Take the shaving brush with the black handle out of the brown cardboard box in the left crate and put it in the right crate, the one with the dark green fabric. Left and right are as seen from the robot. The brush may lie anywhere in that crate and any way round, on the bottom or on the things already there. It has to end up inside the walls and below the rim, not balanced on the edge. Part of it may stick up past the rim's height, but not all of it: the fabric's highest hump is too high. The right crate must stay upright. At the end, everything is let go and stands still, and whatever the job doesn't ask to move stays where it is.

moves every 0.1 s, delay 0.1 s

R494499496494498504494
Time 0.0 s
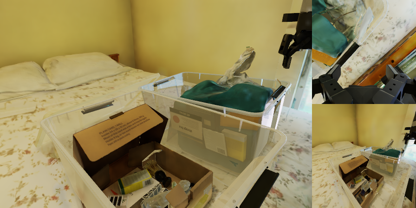C524 R614541401502600498600498497085

R487499493488496509494
R477496488480495518488
R472494485476495524494
R468490483476497529489
R467489483478498531494
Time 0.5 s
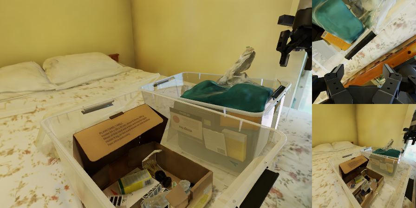C524 R605540396479594474598522501073

R466487484482502533489
R466486484484505534494
R466486484487509535489
R467486484489511535493
R466486484492515535488
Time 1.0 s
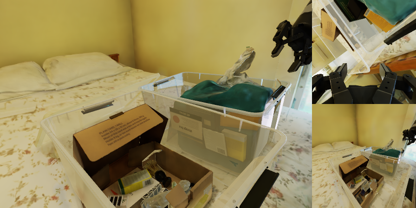C524 R591534390439566456577563487062

R465486484494517534494
R462486482496519533489
R460486482498520532494
R456488479498520528488
R453490478498519523493
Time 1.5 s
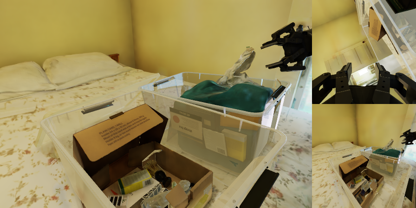C524 R573526382404515477522592466045

R459493479498514514494
R469500484499510505500
R467504483500509498500
R459511479502509490500
R452513475504509484500
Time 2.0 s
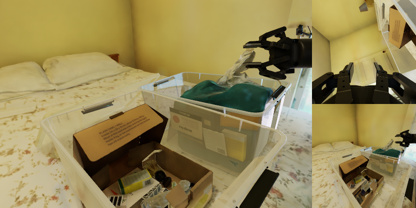C524 R555524374400500497501593464038

R454522477509505474500
R455526477512502469500
R460530480517498466500
R464531481518495467500
R469532483520492468500
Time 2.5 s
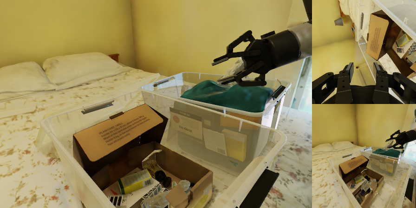C524 R535534365409541507539590479038

R471532483520490468500
R474532485521488470500
R475532486521487470500
R477532487521485471500
R477531487521484471500
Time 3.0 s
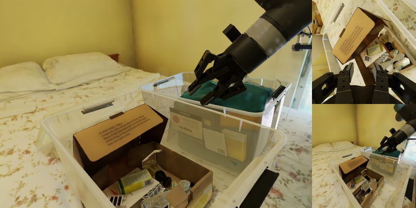C524 R522548358436576513577562514038

R479532488521483473500
R478532488522483473500
R481530489520483475500
R482526490518484477500
R488520493513488483500
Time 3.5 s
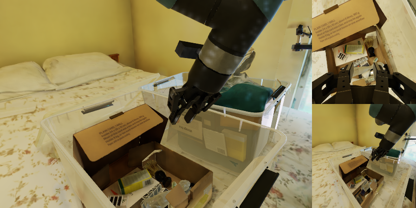C524 R513559354464589527586520547038

R491516494510491487500
R497509497505496493500
R499505498502498497500
R501502499
R501502499
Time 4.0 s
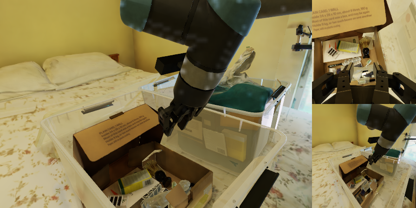C524 R509565352476590535581499558038

R502501500
R502501500
hold
hold
hold
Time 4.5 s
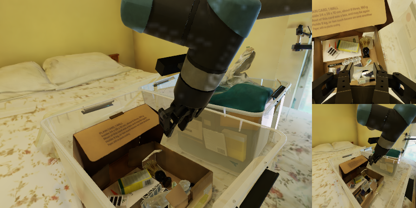C524 R509565352476591535581498559038

R500507502
R499514505501499499500
R498526509
R497533512501497499500
R496545516501497499500
R496552519502496498500
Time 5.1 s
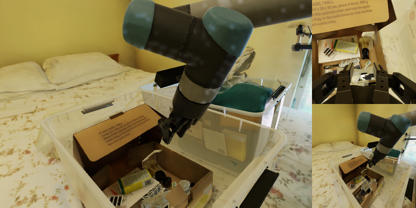C524 R508574355476590536580497560038

R494559521502497498500
R493560522502497498500
R491557521
R491553520
R491544517
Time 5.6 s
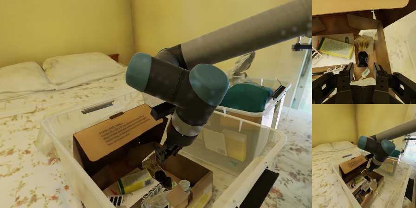C524 R505596363476590537577494564038

R492538514
R494527510
R496521508
R498512504
R498507502
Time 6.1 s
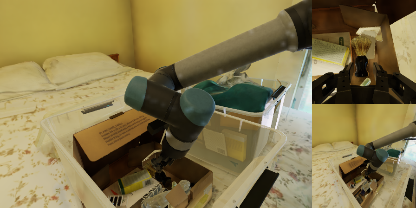C524 R502610369476590537577494564038

R499503501
R499503501
R500503501
R500503500
R500502500
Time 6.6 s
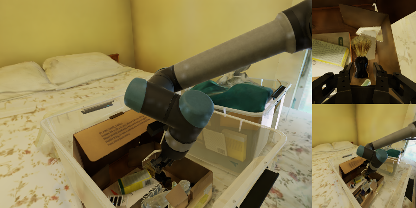C524 R502611369476590537577494564038

hold
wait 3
R499504502
R497507503
R497507503
R497507503
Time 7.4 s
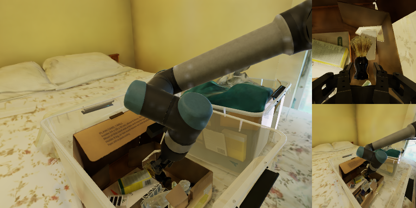C524 R502613370476590537577494564038

R498508504
R498507504
R498507503
R497508503499500501500
R497509504
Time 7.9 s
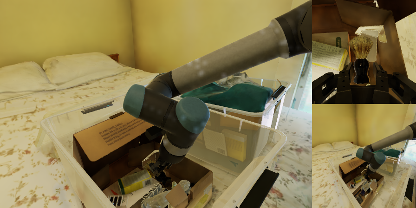C524 R501616371476590537577494564038

R498507504
R499505502
R499503502
R501501503502500498500
R504499504504500496500
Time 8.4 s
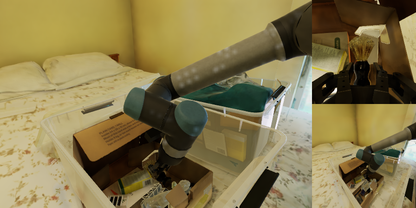C524 R500619372476590536577495564038

R505498504505500494500
R505498504505500494500
R504499503504500495500
R504500502504500496500
R502500500502500498500
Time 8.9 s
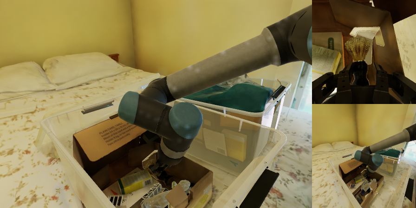C524 R501618374483589543576485563038

hold
R499502497
R498504495
R498506496
R500506498
